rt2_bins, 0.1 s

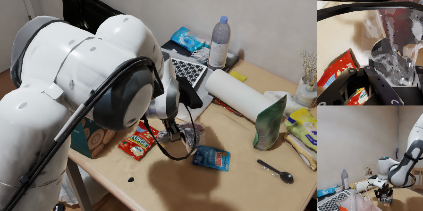R 560 86 106, 12 -8 -99, -50 -87 1, 47. Camera -8 -330 971, 54 44 -72, 64 -77 0

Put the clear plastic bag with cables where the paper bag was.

0 121 121 126 128 128 117 231
